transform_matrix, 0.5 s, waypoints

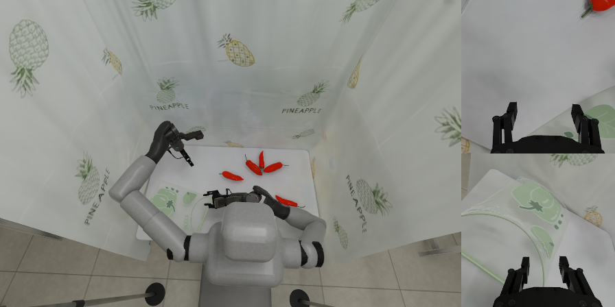R 262 178 146, 7 92 -39, 86 15 49, 41. L 480 297 162, 1 -19 -98, -81 -58 10, 72. Camera -104 46 1236, 51 2 -86, 4 -100 1
right matrix: -0.510 0.857 0.072 0.262 0.373 0.145 0.916 0.178 0.775 0.494 -0.394 0.146; gripper: 0.041
left matrix: 0.593 -0.805 0.012 0.480 -0.789 -0.584 -0.191 0.297 0.161 0.103 -0.982 0.162; gripper: 0.072

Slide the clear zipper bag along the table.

right matrix: -0.521 0.833 0.186 0.283 0.475 0.102 0.874 0.145 0.709 0.544 -0.449 0.112; gripper: 0.040
left matrix: 0.594 -0.805 0.012 0.480 -0.789 -0.585 -0.190 0.297 0.160 0.103 -0.982 0.162
